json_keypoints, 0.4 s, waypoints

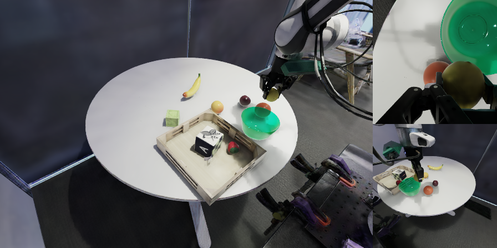R 500 -159 149, -3 2 -100, 48 88 1, 50. Camera 234 499 593, 55 -45 -70, -62 -79 3
{"arm": {"points": [503.3, -161.8, 268.5, 483.3, -189.8, 148.3, 517.1, -128.4, 148.8]}}

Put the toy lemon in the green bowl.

{"arm": {"points": [481.8, -96.4, 258.1, 474.1, -110.1, 138.2, 489.3, -84.0, 138.1]}}
